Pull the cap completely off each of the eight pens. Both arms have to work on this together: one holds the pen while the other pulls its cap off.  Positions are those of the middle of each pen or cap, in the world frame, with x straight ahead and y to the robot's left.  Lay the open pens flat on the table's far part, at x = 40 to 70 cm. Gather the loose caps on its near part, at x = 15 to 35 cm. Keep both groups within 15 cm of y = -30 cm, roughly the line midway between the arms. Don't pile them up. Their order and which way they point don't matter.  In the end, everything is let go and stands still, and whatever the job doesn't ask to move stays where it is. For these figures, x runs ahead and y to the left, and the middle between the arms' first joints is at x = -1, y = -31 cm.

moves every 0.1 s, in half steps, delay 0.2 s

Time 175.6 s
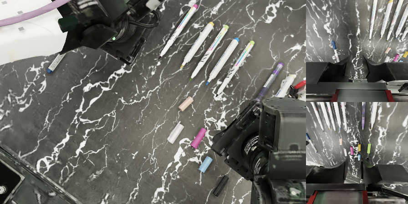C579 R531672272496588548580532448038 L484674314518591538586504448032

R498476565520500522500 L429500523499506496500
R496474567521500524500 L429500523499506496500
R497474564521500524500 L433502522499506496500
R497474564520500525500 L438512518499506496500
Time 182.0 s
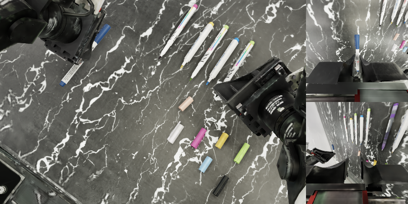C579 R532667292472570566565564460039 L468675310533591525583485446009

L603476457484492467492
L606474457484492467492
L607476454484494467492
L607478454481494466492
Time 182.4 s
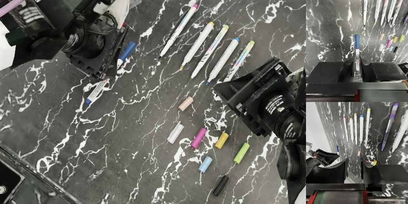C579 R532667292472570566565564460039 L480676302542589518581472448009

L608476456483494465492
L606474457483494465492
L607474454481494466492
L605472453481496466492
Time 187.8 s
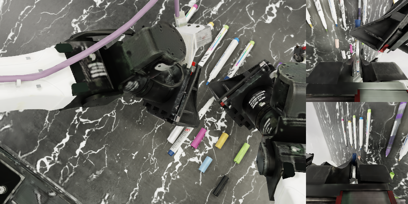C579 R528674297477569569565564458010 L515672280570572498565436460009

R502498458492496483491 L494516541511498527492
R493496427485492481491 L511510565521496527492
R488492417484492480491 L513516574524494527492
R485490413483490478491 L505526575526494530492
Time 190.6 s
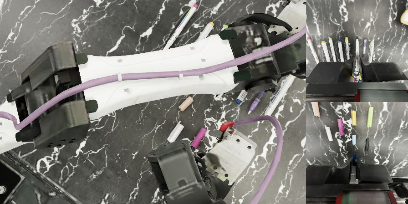C579 R516682252521592534585499448010 L546683305532583545585496447009

R493534498 L484546502504500512492
R493528498 L483544501504500512492
R495526497496502498491 L483540501504500512492
R495526497493502498491 L481540502503500513492
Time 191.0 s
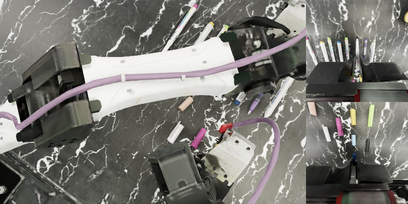C579 R516684252521592534585499448010 L546685305532583545585497447009

R496526495493502498491 L483536501504500512492
R496524495493502498491 L483534501504502512492
R496510498 L484528500503502510492
L493514501502502506492
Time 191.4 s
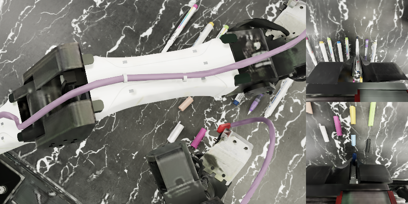C579 R515686252522592532585497447010 L545687306530584546585499447009

hold
L501494502
L501494502
L501496502
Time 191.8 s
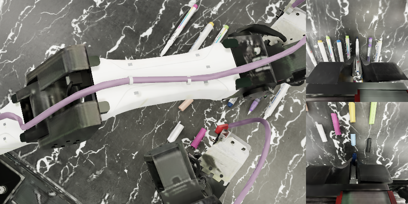C579 R515687251523592531585497447010 L544690305527584547584502446009

L501496502
L501496502
L502496499
L502496499
L502496499
L503496500
R500498503501500502514 L502496499499500498514
R500498503501500502512 L502496499499500498513
R500498503500500500511 L502496499499500498512
hold
L502496499
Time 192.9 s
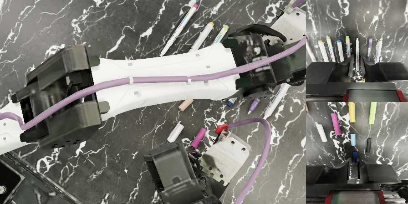C579 R515687251523592531585497447022 L544690305527584547584503446021

hold
R502486499 L500466497
R502470499 L499436496
R502464499 L498420494
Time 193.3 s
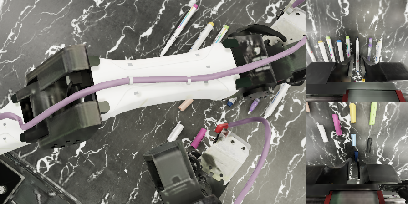C579 R515687252523592531585497447022 L544690305527584547584503446021

R502444496 L478398482498500501500
R504426492 L452392469495500507500
R510418484500500500534 L422402469493500508534
R518420478501500502534 L411398478492498503534
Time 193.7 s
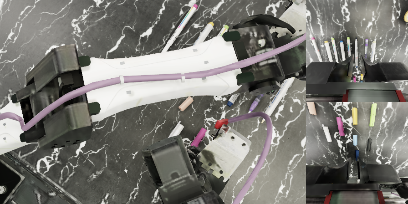C579 R514683253523592531585497447022 L544682305528584547584502446021

R525434467499500498524 L404406489493498498524
R529446462 L401428497492498499500
R529452462 L401456504491498502500
R530454466 L403472513491498502500
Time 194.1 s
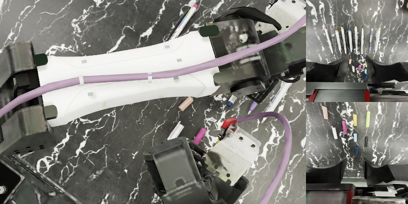C579 R515672252522592533584499446055 L532669301525586545584504445055

R528454468 L407474515492500499500
R528456471 L407470512493502498500
R525458470 L413464510493502495500
R525462470 L416462510493504495500
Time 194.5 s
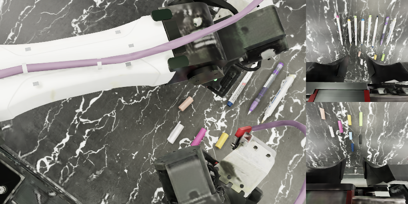C579 R519666248523592532584498446055 L516667302520589542585506447055

R523464471 L422468508493504495500
R520468474 L429476507493504498500
R516472475 L440482504494504499500
R511476479497494502500 L450488501494504499500
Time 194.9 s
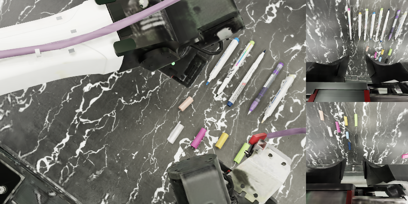C579 R522662246524592532584497446055 L505662304520590540585505447055

R508478481497494502500 L455492498494504499500
R508480484 L458492495494504499500
R504484486 L465492497
R502484486 L469492496
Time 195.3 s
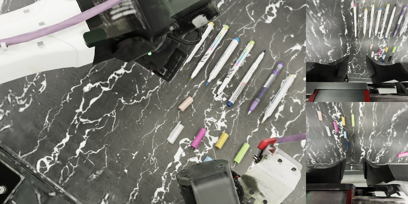C579 R524659244524592532584497446055 L498660306520590538585504447055

R502484486 L469494496
R502484486 L469494496
R503484488 L469494496496502501500
R501486489 L472494497
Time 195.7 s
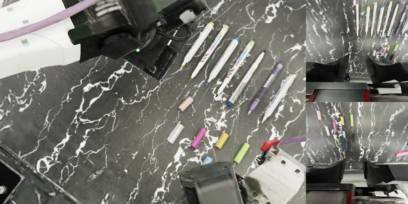C579 R525657243525592531584496446055 L494659306520591537584503446055

R500488490 L476496496
R498490491499496506500 L479498493
R497490492499496506500 L480498490
R497490492 L480498490
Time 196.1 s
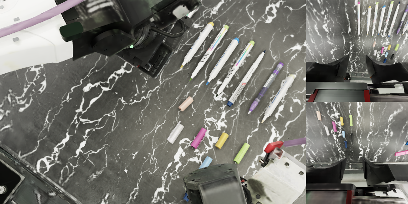C579 R526656242525592531584496446055 L493659307521591537584503446055

R495490494 L481498492
R498492494 L484498492
R498496497 L489500496
R499500498 L495502497
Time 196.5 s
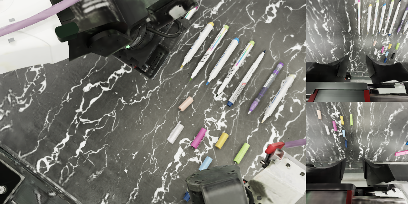C579 R526656242523592531585497447055 L491658306521591536584502446055

L496504498
hold
hold
hold
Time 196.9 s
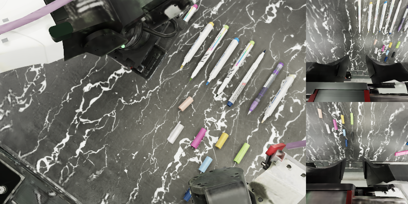C579 R526655241522592532585498448055 L490658305520591535584502446055

hold
hold
hold
hold
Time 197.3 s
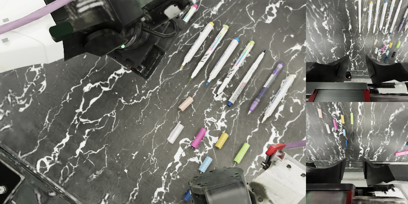C579 R526655241522592532585498448055 L490658305520591535584502446055

hold
hold
hold
hold
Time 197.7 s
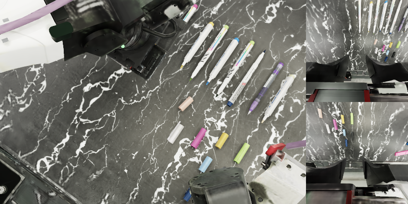C579 R526655241522592532585498448055 L490658305520591535584502446055

hold
hold
hold
hold
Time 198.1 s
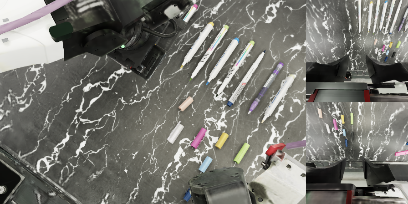C579 R526655241522592532585498448055 L490658305520591535584502446055

done
